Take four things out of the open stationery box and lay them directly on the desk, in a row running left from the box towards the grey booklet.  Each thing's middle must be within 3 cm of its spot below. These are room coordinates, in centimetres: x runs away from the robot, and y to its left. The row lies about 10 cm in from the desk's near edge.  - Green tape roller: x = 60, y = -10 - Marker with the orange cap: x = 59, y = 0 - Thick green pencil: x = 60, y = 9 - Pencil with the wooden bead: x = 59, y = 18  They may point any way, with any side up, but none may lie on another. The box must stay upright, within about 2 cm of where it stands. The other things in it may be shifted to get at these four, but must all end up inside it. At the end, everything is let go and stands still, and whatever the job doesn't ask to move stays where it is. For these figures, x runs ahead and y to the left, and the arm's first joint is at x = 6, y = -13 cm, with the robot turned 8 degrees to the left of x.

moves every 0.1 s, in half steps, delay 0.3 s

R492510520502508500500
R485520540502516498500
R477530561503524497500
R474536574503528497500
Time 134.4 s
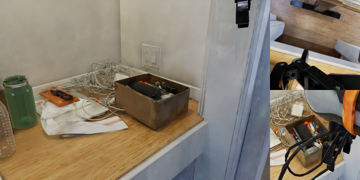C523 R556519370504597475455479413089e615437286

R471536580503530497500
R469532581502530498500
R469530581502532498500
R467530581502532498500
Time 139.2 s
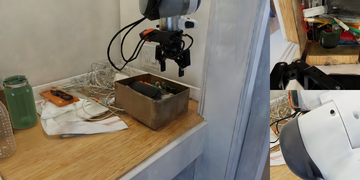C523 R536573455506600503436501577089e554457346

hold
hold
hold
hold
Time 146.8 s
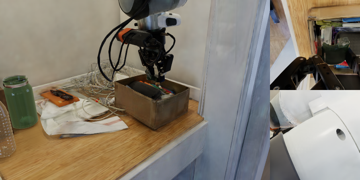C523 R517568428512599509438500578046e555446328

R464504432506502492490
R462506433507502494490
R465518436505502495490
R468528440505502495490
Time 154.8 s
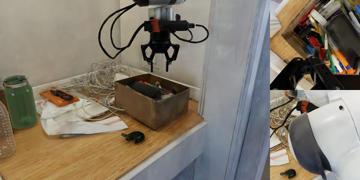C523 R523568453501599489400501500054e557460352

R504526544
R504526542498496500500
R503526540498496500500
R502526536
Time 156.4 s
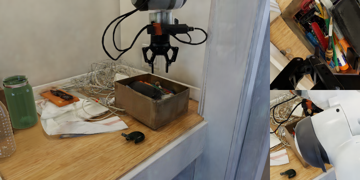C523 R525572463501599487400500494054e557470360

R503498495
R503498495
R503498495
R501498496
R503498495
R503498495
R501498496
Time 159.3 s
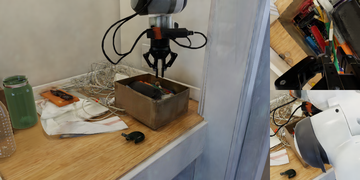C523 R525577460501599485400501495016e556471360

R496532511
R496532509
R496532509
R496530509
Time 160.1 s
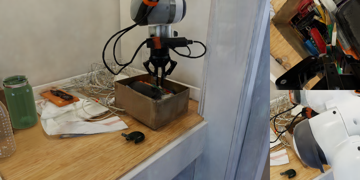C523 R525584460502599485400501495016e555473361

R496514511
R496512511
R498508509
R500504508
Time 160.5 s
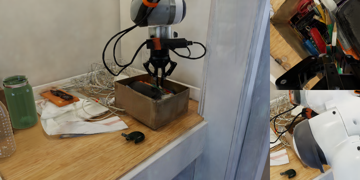C523 R525584460502599486400501495016e555473361

R499502506
R501502506
R501502506
R501500504
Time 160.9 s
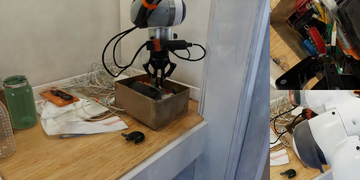C523 R525585460501599486400500494016e555474361

hold
hold
hold
hold
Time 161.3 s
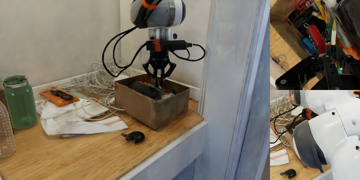C523 R524586461501599487400500494016e555474362

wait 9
R502500498498500500484
R502500498498500500484
R503500497498500500487
R504502499500500500494
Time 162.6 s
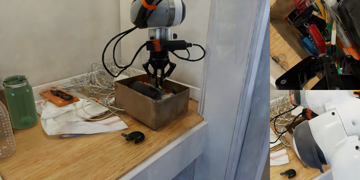C523 R524585461501599487400500494013e555474362

R502480498500500500494
R500458498500500500494
R483426477
R468396460
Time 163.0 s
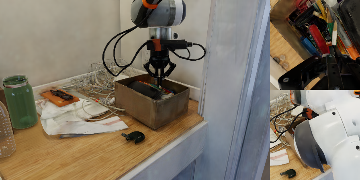C523 R525585461501599486400500494007e555474362

R449382432
R438384408
R455416418
R479450437
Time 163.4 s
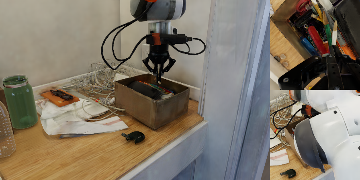C523 R520574458500599485400499493007e555469358

R502476463
R514490478
R513494487503504497494
R508490490
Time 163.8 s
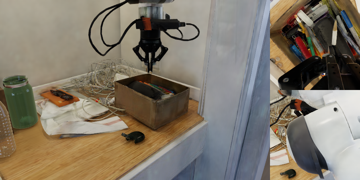C523 R515567450500599485400499493007e555463353

R503488493
R497488497
R496494499
hold
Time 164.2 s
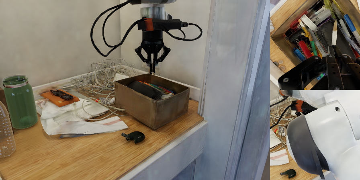C523 R516567449501599485400500494007e555461352

hold
R501504504
R501502504
R499502504
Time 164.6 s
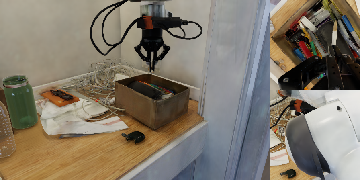C523 R516565448501599486400500494007e556460350

hold
hold
hold
hold
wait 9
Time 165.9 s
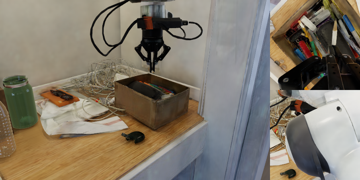C523 R516565449501599486400500494007e556460350

hold
hold
hold
R489500478500494500494
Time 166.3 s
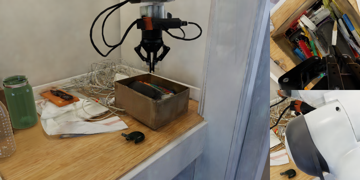C523 R516566449501599487400500494007e555460350

R474504459502488502494
R461506439505484503494
R456506424507480503494
R458502413509478502494
R463498408509478504494
R465498408507478505494
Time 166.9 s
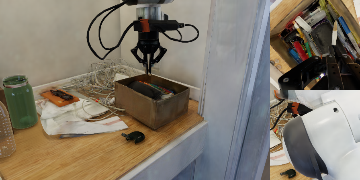C523 R510568445501599488401500489007e554459348

R468498407508478506494
R471498408508478506494
R471500408507478505494
R471502408505480505494
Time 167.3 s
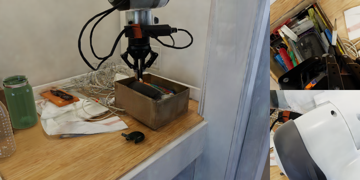C523 R502569434501600493402500478007e553454342

R471504408505482505494
R469508411505484505494
R472510412505484505494
R472510414505486503494
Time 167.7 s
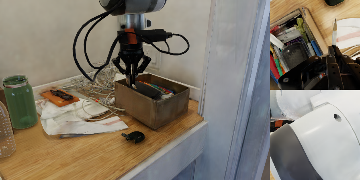C523 R496571425500600495405499470007e553451337

R472512414505488503494
R471512416505490503494
R471514416507492503494
R471514416507492503494
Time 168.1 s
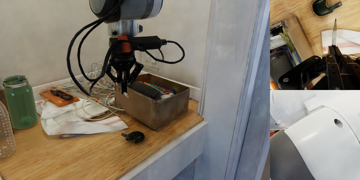C523 R489574415499600497407498463007e553449333

R471514416505492503494
R471514418505492503494
R474514420505492503494
R474512420505492503494
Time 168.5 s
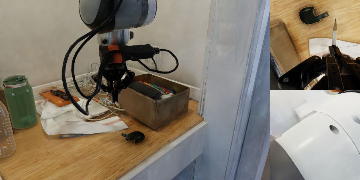C523 R482578405499600500409499458007e551449330

R474514420505492503494
R472514420505492503494
R472514422505492503494
R472516422505494503494
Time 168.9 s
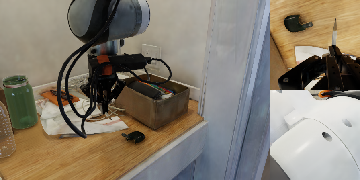C523 R476581395498600501412499453007e549449327

R470518425505494503494
R471520427505492503494
R469522427505492503494
R469526429505492503494
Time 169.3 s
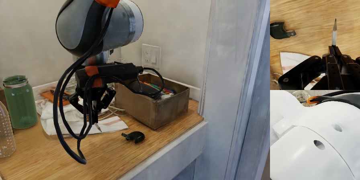C523 R470584385497600503414499449007e547449324

R467526429504492501494
R467528429506492501494
R466528432506492501494
R466528432505494503494
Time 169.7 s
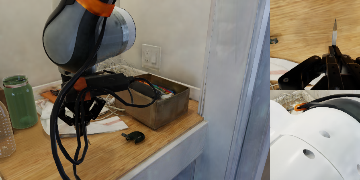C523 R463587375495600504417498444007e545449321

R464528432505494503494
R464526434505492503494
R463526435505492503494
R461528435505492503494
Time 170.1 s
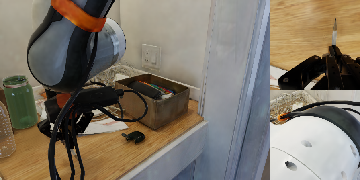C523 R457591365495600506419499441007e541451318

R462528441505494503494
R472522457504496501494
R481528470
R486532483504498501494
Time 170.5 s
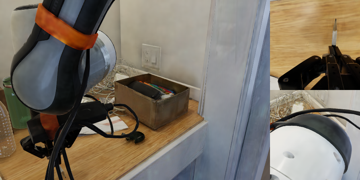C523 R451595355493599507423499437007e538453315

R491534488
R491534490
R494524493
R497520495
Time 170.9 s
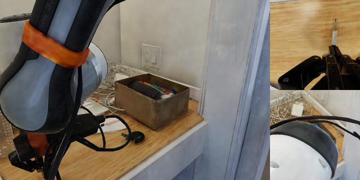C523 R449599351493599508424500435007e534456314

R497516497
R500518498
R501520496
R501522496
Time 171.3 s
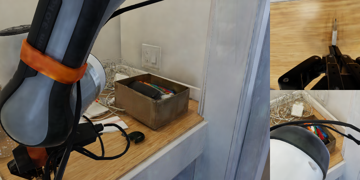C523 R448602351493599509424500435007e532458314

R501516496
R499510496
R499504496
R499500496
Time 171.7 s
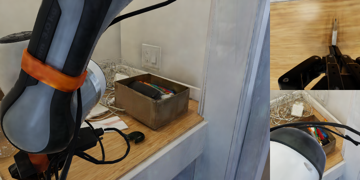C523 R448605351493599509424501435007e531460314

R501500496
R501500496
R503500495
R503500495
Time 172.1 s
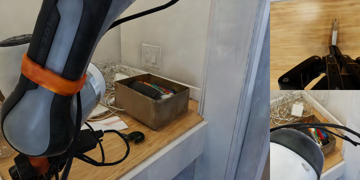C523 R448605351493599509424500435007e530460314

R505500497
R506500499
R506500501
R505498503
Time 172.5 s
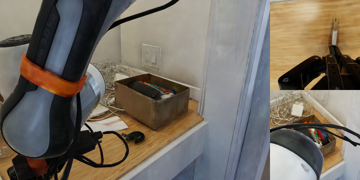C523 R447605350493599509424500436007e530460314

R505498503
R502496502
hold
hold
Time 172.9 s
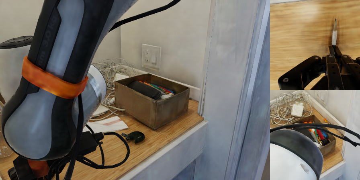C523 R448606350493599509423500436007e530460313

hold
hold
hold
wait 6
R502492500500500500514
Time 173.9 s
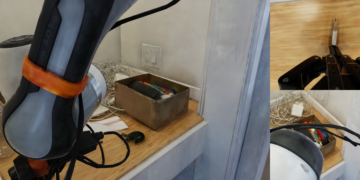C523 R448605351492599510424500436007e530460313

R500482500500500500511
R509444514498500500510
R519406530498502498500
R533406546
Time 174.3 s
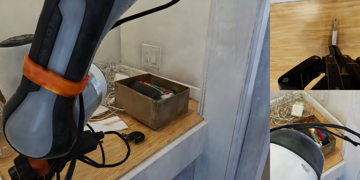C523 R448604351492599510423500436018e532458313

R543418556497504497500
R550440558495504495500
R552456558495504495500
R548464557495502495500
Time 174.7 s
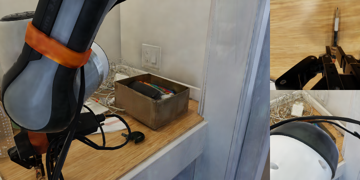C523 R449593356491599510422500438017e537454314

R544464558495502495500
R542462556495502497500
R542460556493504497500
R541460554493504497500
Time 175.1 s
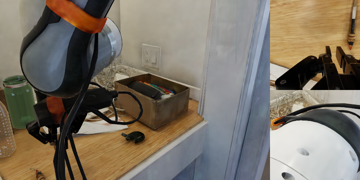C523 R456586366493599510420500440017e543449316

R541460554493504497500
R539460553493504497500
R537460553491504498500
R537460553491504498500
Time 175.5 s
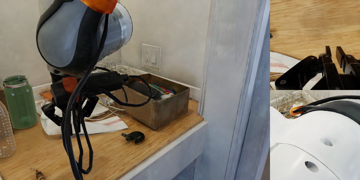C523 R462580376494599510418501443017e548447318

R535460556492504500500
R532460558494504499500
R530462559494504499500
R528466561494504499500
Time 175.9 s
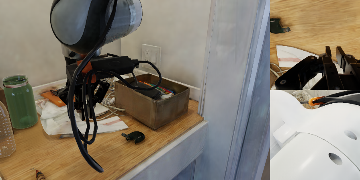C523 R469575385495599509416501445017e552444320

R529470563491502498500
R529478565491502498500
R530484569492504500500
R528492569494504499500
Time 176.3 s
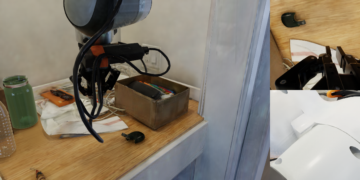C523 R475570394496600509414501448017e555443322

R529500571494504499500
R527506572494502499500
R525510574492502500500
R524514577491504498500
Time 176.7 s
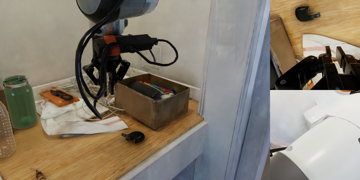C523 R482567404497600508413501451017e557443324

R524516579493504497500
R523516581494504499500
R521516581494502499500
R523516581494502499500
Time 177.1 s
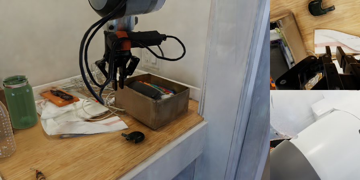C523 R489567413497600506411501454017e557444328

R523516581494502499500
R523516581494502499500
R521516581492504500500
R521518583492504500500
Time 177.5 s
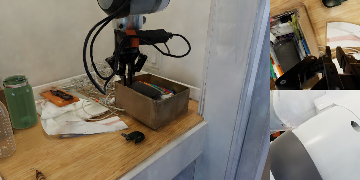C523 R495568424498600506410501457017e557447332

R521518583494504499500
R521518583494502499500
R521520583494502499500
R521518583492502502500
